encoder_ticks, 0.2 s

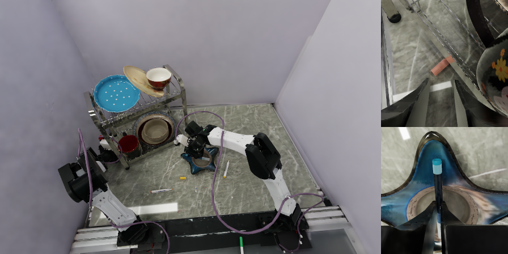R joints 43 130 103 -43 -13 -31, 343 47 45, 10 40 -91, 97 -24 0, 9. L joints 37 115 51 27 45 28, 414 489 38, 89 -22 -41, -24 -97 0, 35. Camera -97 78 850, 63 -2 -78, -7 -100 -3
2537,3525,3217,1558,1905,1701,9,2470,3358,2630,2350,2561,2364,35

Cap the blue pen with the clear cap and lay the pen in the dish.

2538,3522,3213,1565,1898,1698,0,2470,3358,2630,2350,2561,2364,36
